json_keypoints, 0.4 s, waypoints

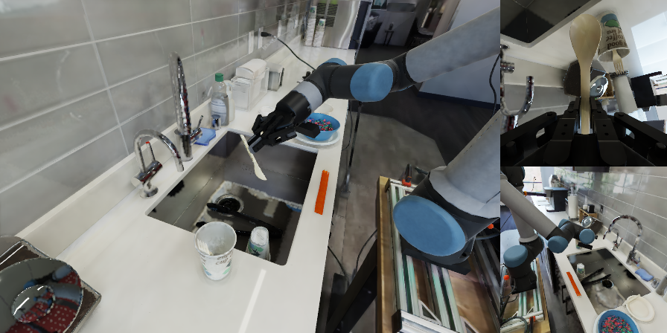R 468 106 235, 41 81 -42, -84 52 17, 10. Camera 306 551 532, 28 -74 -61, -92 -39 5
{"arm": {"points": [418.4, 9.0, 285.8, 480.5, 98.0, 232.5, 455.3, 113.5, 237.5]}}

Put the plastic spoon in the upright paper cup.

{"arm": {"points": [437.3, 99.6, 271.7, 466.6, 212.3, 241.0, 446.5, 215.7, 241.0]}}
